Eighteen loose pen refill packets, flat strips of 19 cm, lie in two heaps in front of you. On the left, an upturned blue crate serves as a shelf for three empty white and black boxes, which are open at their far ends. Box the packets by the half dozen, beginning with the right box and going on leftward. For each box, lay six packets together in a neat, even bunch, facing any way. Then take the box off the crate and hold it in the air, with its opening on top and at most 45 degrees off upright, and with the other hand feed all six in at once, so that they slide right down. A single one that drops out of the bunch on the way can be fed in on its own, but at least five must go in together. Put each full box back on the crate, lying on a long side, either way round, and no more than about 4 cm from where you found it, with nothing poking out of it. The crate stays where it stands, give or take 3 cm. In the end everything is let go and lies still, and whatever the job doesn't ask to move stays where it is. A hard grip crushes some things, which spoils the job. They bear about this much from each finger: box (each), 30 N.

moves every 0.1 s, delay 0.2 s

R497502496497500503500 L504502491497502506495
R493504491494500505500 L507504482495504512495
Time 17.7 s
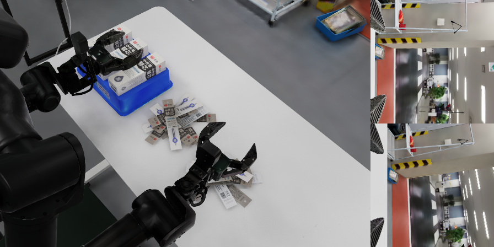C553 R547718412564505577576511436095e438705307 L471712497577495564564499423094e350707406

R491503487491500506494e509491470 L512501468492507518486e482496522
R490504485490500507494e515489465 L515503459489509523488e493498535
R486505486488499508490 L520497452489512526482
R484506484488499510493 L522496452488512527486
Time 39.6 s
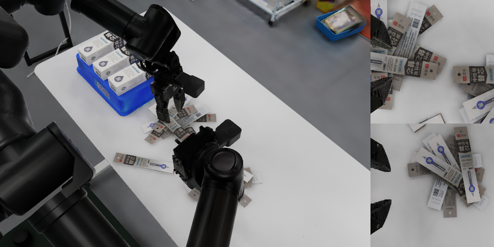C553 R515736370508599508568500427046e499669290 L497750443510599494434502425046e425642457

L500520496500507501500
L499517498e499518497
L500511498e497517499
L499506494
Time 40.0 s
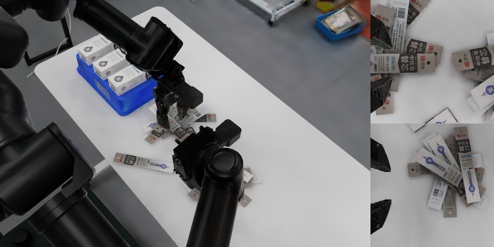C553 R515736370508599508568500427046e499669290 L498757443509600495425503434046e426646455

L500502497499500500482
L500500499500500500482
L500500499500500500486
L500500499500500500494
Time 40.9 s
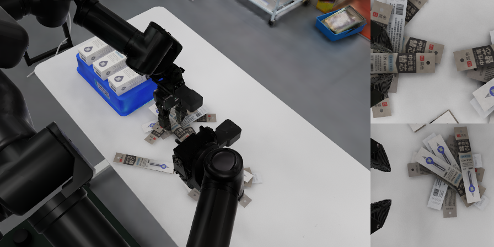C553 R515736370508599508568500427046e499669290 L498758442508600495425503434034e425649455

hold
L501500502
hold
hold
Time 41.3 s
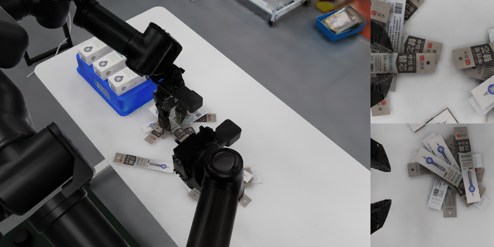C553 R515736370508599508568500427046e499669290 L497759442508599494426502433034e425650455

hold
hold
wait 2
L499487499500499500500
L499475498499497500500
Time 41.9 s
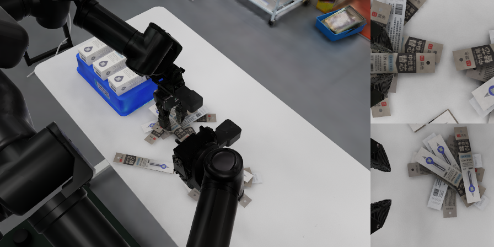C553 R515736370508599508568500427046e499669290 L497759442508599494426502433034e424649456

L492474481499488497500
L482481464499479496500
L472494443495476497500e479554500
L471501439494474496500e474579484
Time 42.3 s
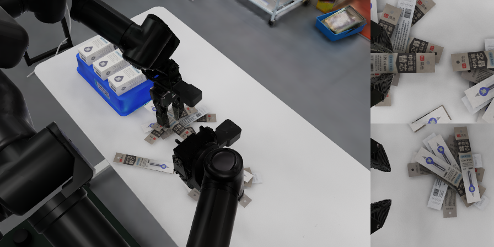C553 R515736370508599508568500427046e499669290 L493751436511599497439504421034e422652457

L469506441493474497500e472579476
L469506443494473497500e468569478
L471513453495476498500e469555483
L472520461496479499500e470544488
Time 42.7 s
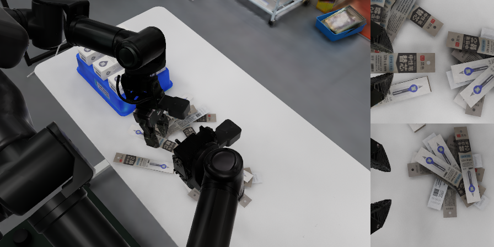C553 R515736370508599508568500427046e499669290 L486751418518598496460503408034e415670455

L478524476498486501500e479526494
L487522490499496502500
L499510501
L499505501
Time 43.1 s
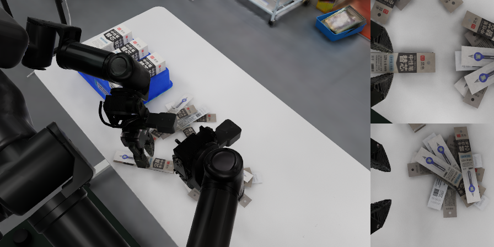C553 R515736370508599508568500427046e499669290 L479758408520598496478500402034e408681452

L499503500e502490509
L499503500e503488510
L500501506501501500514
L499500504501500500513
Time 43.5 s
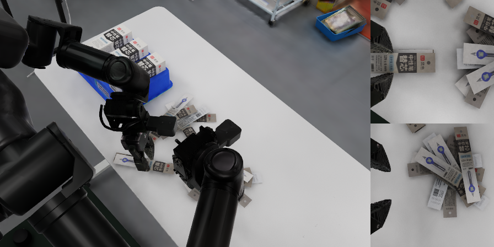C553 R515736370508599508568500427046e499669290 L479760408519598496478500402034e408680453

L499500503501500500511
hold
hold
hold
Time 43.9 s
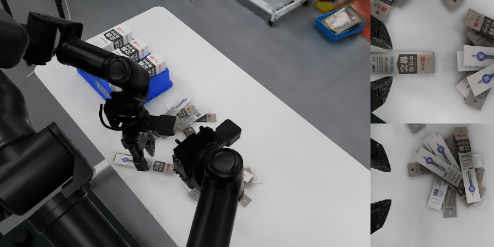C553 R515736370508599508568500427046e499669290 L479760408519598496478500402046e409678454

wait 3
L501488501500498500500
L501476502500495500500
L508471520500483499500
L512472537500471498500
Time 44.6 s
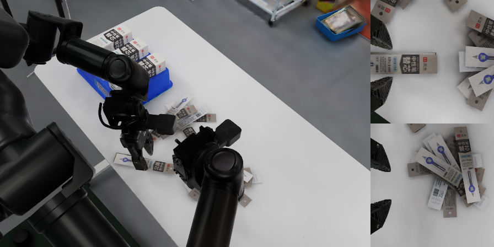C553 R515736370508599508568500427046e499669290 L478756409518598497481500402047e407678455

L513479549500464499500
L512485547499463499500e486491517
L512489546499464500500e489489516
L511488549501465500500
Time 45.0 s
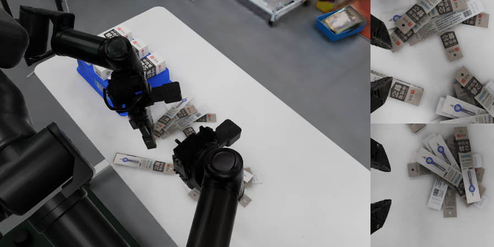C553 R515736370508599508568500427046e499669290 L484746428519598507534500406047e402676461

L510489542500469500500
L509490536499472500500
L508492529500477500500e501489507
L507494523500481499500e503485509
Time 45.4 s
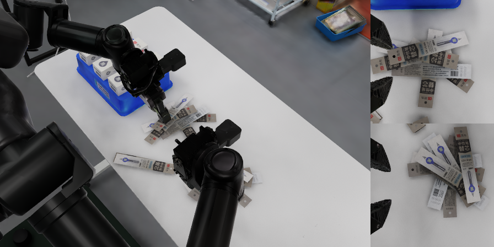C553 R515736370508599508568500427046e499669290 L488742445514598515570501429047e401673464

L503496516501490500500
L500499505
hold
hold
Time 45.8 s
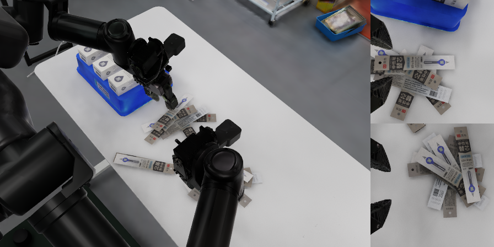C553 R515736370508599508568500427046e499669290 L489741450512598517579501439047e401671465

hold
L503508504497500497500
L506517508495501494500
L504527517493500492500
L505531518492500491500e485501507
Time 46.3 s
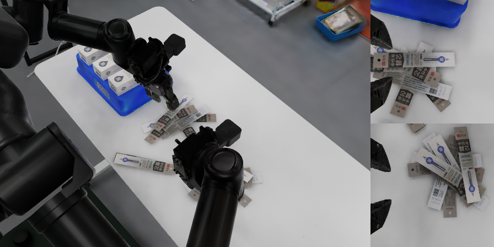C553 R515736370508599508568500427046e499669290 L491744451517598513578495438047e400671466

L504530517494499494500e492501503
L503526513497500497500
L504519505
L502516500
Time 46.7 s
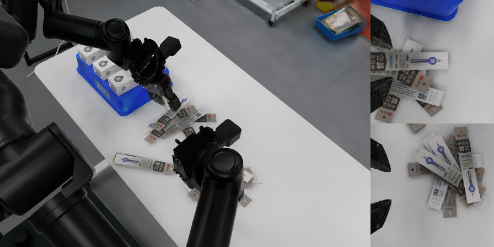C553 R515736370508599508568500427046e499669290 L494754457527596504577481439047e396672467

L502510498
L500506498
L500502498500500500482
L500501498500500500482
